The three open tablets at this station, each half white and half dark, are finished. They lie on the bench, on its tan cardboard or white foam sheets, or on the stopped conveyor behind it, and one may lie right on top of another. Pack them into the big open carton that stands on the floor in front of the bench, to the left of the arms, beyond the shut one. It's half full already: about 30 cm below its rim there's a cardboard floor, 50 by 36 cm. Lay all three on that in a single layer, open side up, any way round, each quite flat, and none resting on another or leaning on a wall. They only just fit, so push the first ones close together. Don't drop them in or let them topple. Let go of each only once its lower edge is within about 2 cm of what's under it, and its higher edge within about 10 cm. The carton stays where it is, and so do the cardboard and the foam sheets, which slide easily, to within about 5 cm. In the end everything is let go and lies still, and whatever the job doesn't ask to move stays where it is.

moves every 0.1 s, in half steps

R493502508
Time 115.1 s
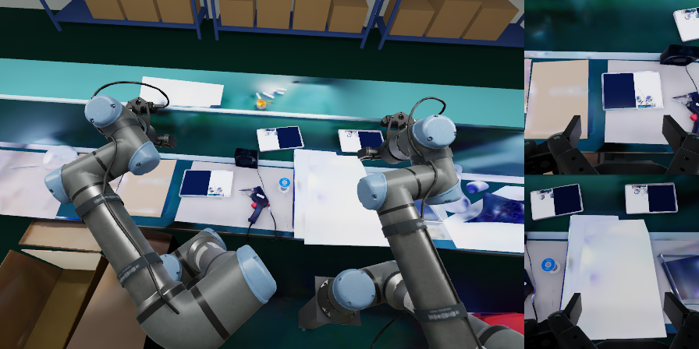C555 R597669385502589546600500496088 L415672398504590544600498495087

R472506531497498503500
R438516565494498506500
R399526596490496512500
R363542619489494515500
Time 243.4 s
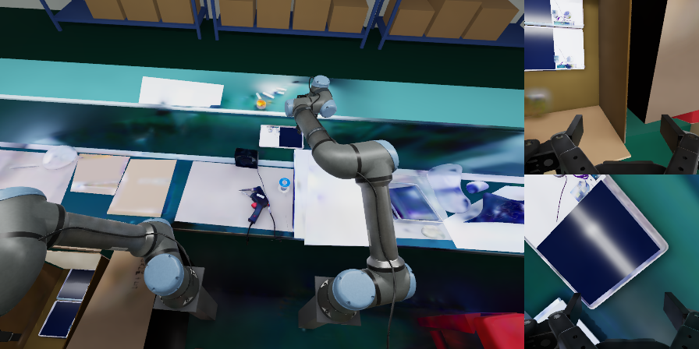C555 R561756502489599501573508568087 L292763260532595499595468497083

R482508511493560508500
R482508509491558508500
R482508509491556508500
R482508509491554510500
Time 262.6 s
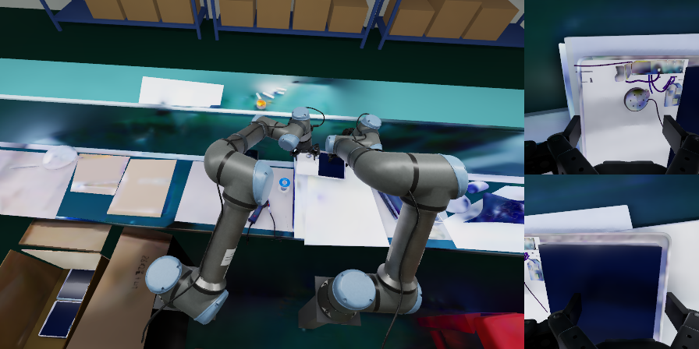C555 R601764450478598503597522487088 L561764456522598497597478488087

R517496480 L524496478500502500500
R520496477 L527496475
R520496477 L526496477
R517496480 L523498480
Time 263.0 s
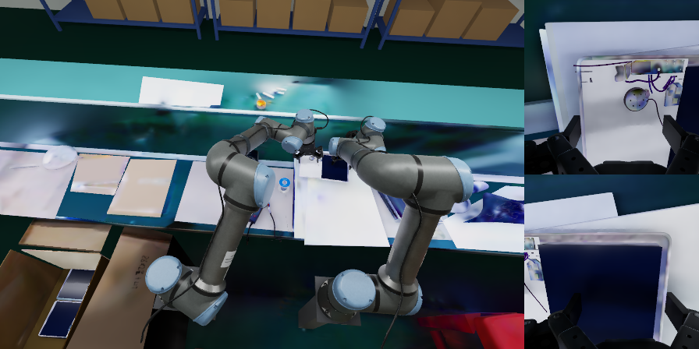C555 R605764446478598503597522487088 L565764452521598496597478487087

R517496480500502500500 L523496480501502498500
R517496478 L524496478
R520496475 L525496474
R520496475 L527496475
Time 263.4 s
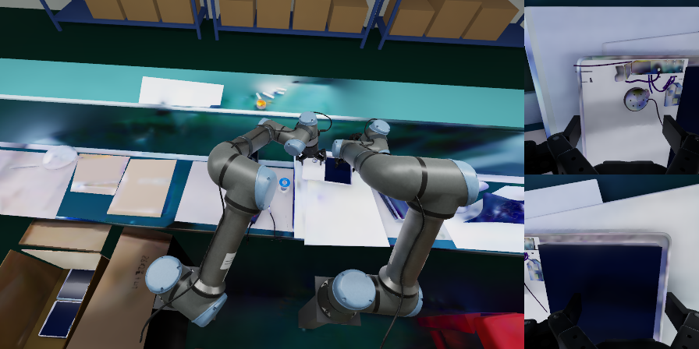C555 R608764442478598503597522486088 L568764448522598496597478486087

R517496480 L523496480
R517496480 L523496480501502498500
R517496480501502503500 L524496478
R520496475 L525496474
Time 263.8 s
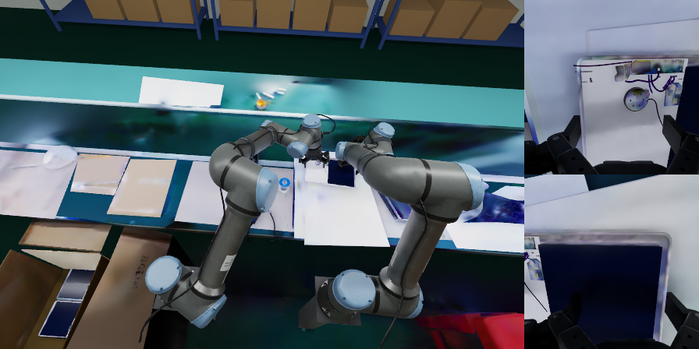C555 R611764438478597503596522485088 L572764445522597496596478486087

R520496475 L525496474
R517496480 L522496477502502501500
R507506490 L514506488
R501516496 L508516496
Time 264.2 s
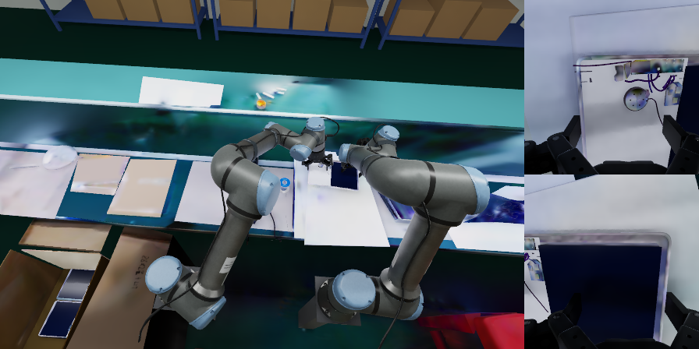C555 R614764435478597503596523485088 L574764442521598497596478485087

R498516499 L504514499
R498508499 L505508497
R503500499 L501502498
R507500498 L496500499
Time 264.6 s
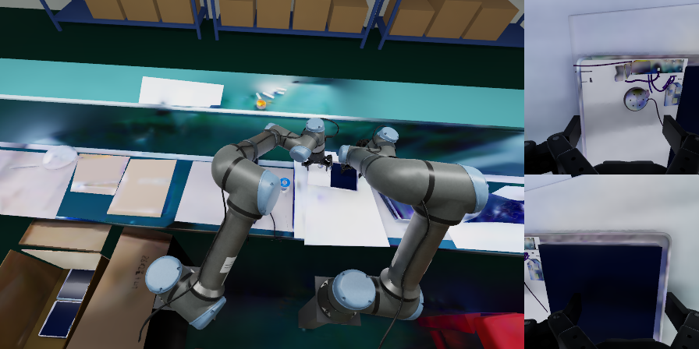C555 R614766435477597503596523485088 L574766442522598497596478485087

R511500499 L492500500
R513500498 L487498502
R511488499 L488486505
R507476498 L492474504
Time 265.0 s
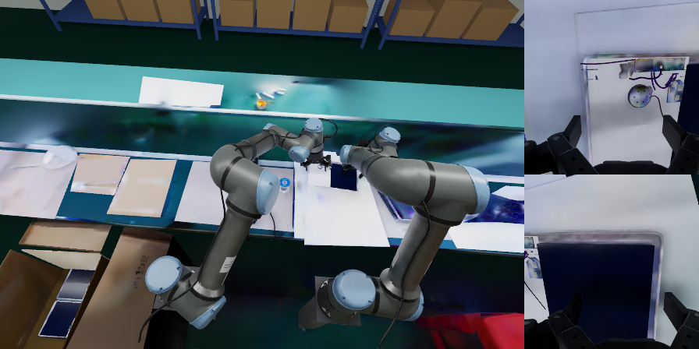C555 R616766434477597503596523485088 L573766441522598497596478485087

R504464501 L497464503
R506462502 L497464503
R506462502 L497464503
R504466501 L497468503
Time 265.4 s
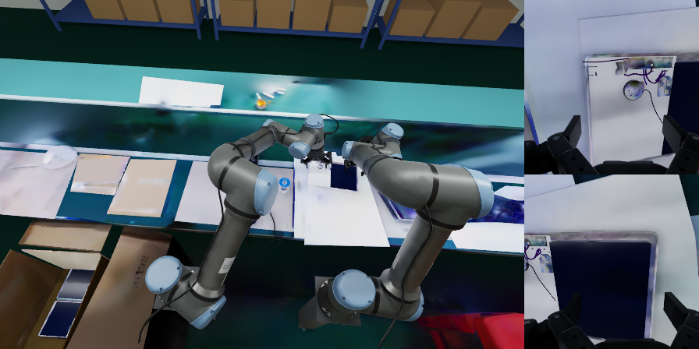C555 R616759434477597503596523485088 L573759441522598496596478485087

R504466501 L497466503
R504466501 L497466503
R504464501 L497464503
R504464501 L497464503
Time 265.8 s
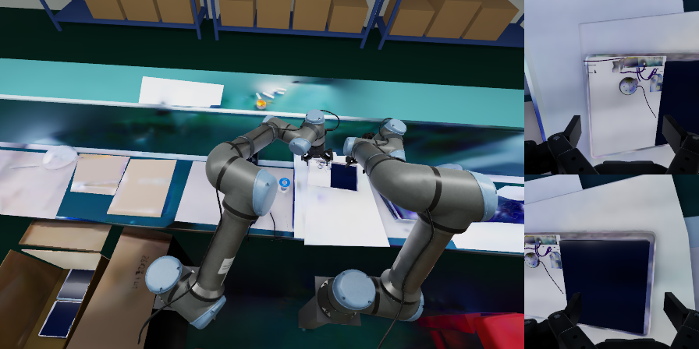C555 R616754434477597503596523485088 L572754442522598496596478485087

R504462501 L497464503
R504466499 L497468503
R504478499 L497480503
R504490501 L497490503
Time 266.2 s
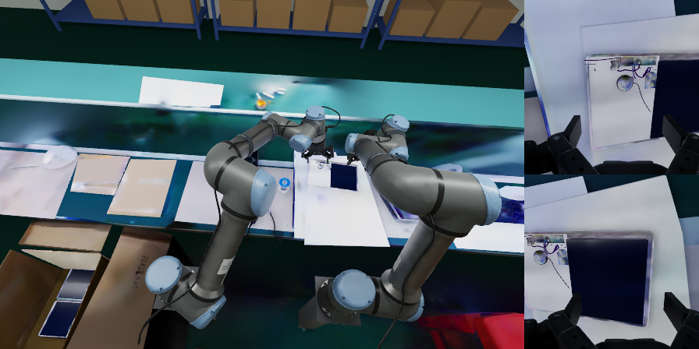C555 R617749434477597503596523485088 L572749442522598497596478485087

R504496501 L499496502
L499496502
hold
hold
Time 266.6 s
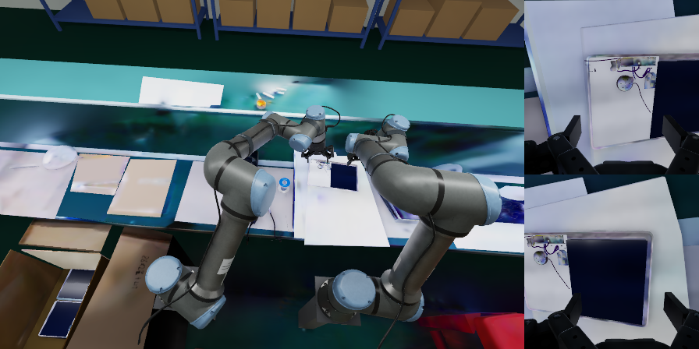C555 R617749434477597503596523485088 L572749442522598497596478485087

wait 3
L497496497500502500500
L489488488504508499500
L477476472512516502500
L465464458520524504500
L453454442524532505500
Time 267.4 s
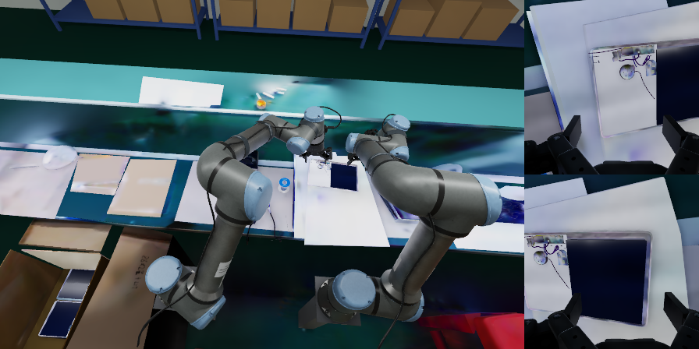C555 R617749434477597503596523485088 L567744437521598502594481473087

L441448427527538506500
L427446412531542508500
L418446401534544511500
L407452394534544513500
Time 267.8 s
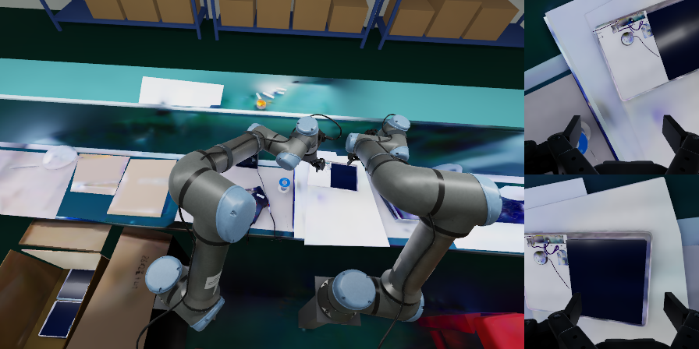C555 R617749434477597503596523485088 L554734421518597517584494446087

L400458389535544515500
L393468387535544515500
L393476387535544517500
L393486392530540518500
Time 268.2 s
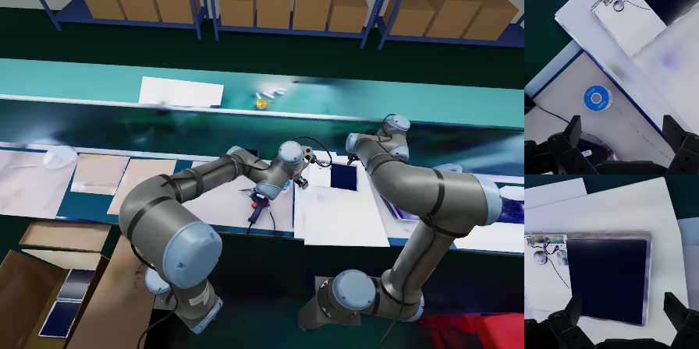C555 R617749434477597503596523485088 L534728401515593533566515426087

L399494400528536517500
L410502413524530516500
L424506426521524513500
L444506445515518511500
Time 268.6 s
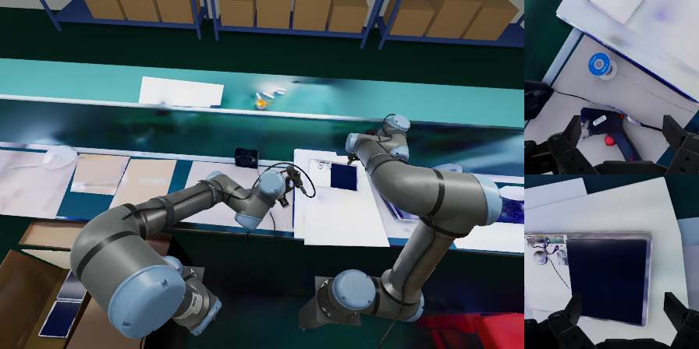C555 R617749434477597503596523485088 L520727387514589543551531420087

L464506466508510507500
L486504485503504503500
L495502494
L499502497
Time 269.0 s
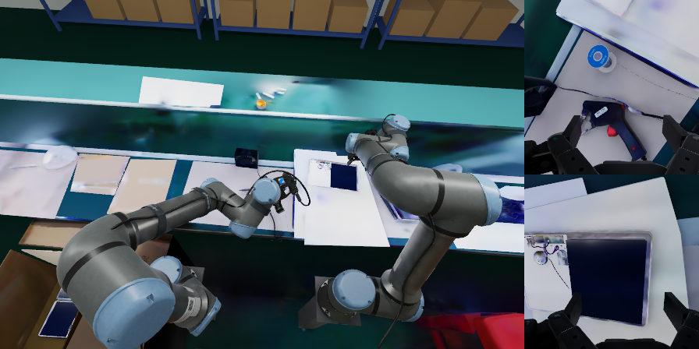C555 R617749434477597503596523485088 L515728383513588546546536419087

hold
L501504498
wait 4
R478508525497500491500
R426522577494500473500
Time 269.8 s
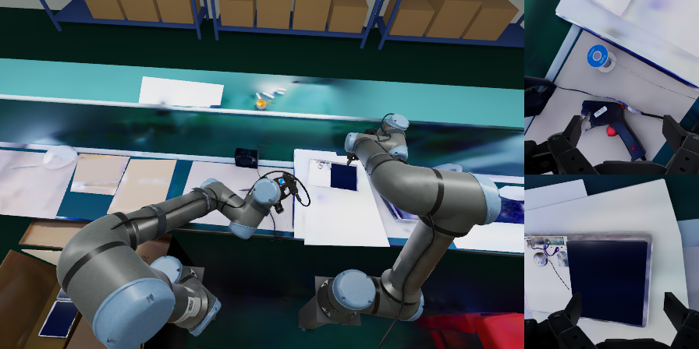C555 R615749437481598503597519485088 L515728383513588546546535419087

R370534623492500458500
R371532613495500461500
R425518559498500479500
R479508514
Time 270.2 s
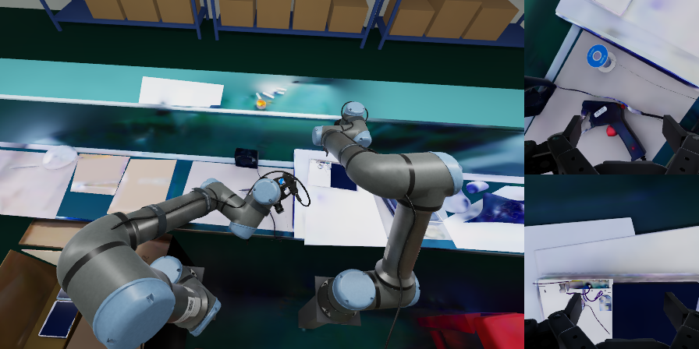C555 R597753453500600500599500484088 L515728383513588546546535419087

hold
hold
hold
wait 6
R503508509
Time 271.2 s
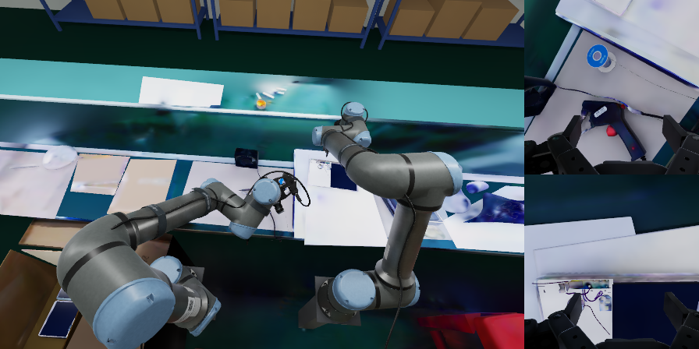C555 R597754453500600500599500484088 L515728383513588546546535419087

R505516516
R507522525
R507520525
R506518523
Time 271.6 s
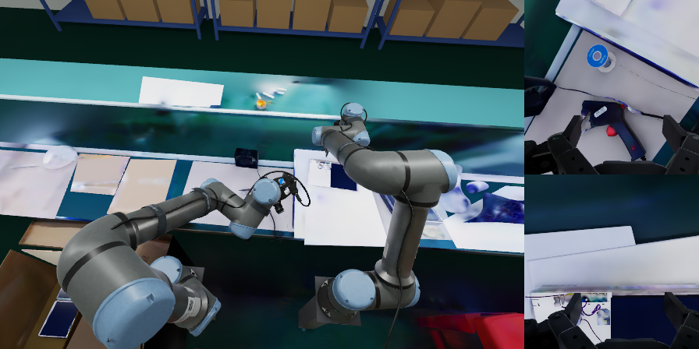C555 R598758457500600500599500484088 L515728383513588546546535419087

R506516521
R506518523
R507520525
R507522525
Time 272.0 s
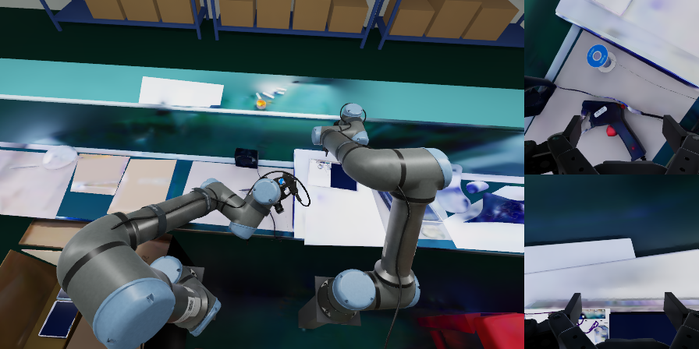C555 R599762460500600500599500484088 L515728383513588546546535419087

R506518521
R502520513
R500524506
R499518502
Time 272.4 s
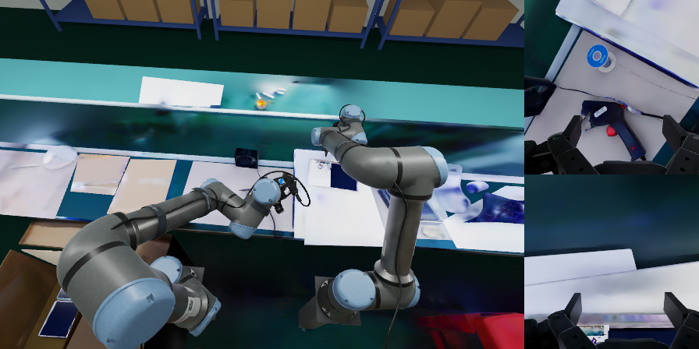C555 R600765462500600500599500484088 L515728383513588546546535419087

R500522500
R500524500
R500522500
R498508487
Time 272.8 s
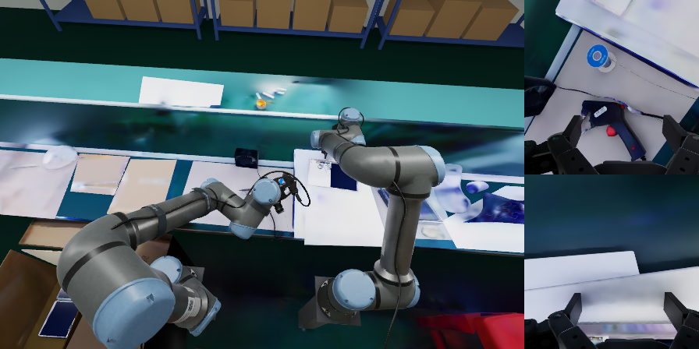C555 R600769462500600500599500484088 L515728383513588546546535419087

R497500476
R496496474
R495494475502502501500
R496494474502504501500
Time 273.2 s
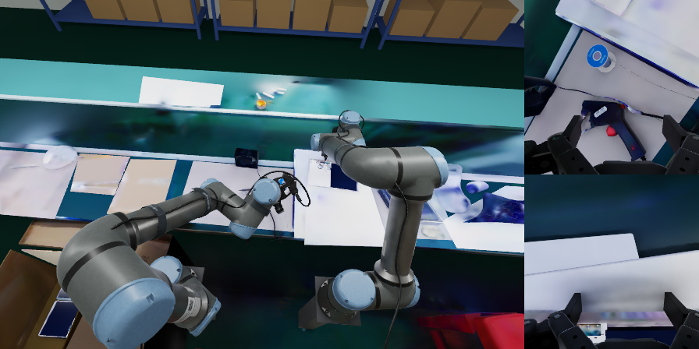C555 R600770457500600500599500484088 L515728383513588546546535419087

R497496470500506500500
R497496470500506500500
R497496468500506500500
R497496468502506501500
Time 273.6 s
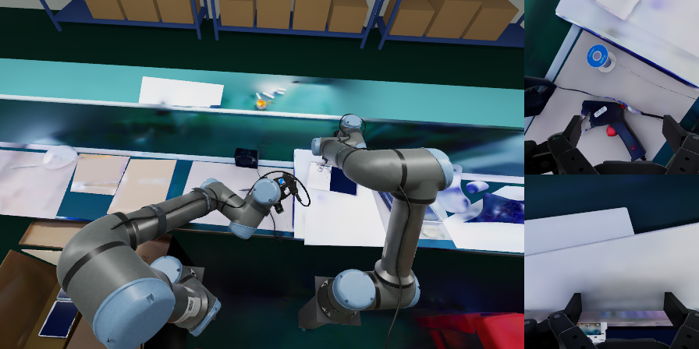C555 R599770451500600500598500480088 L515728383513588546546535419087

R497496468500506500500
R496496472
R494494471500506500500
R494494471502506501500
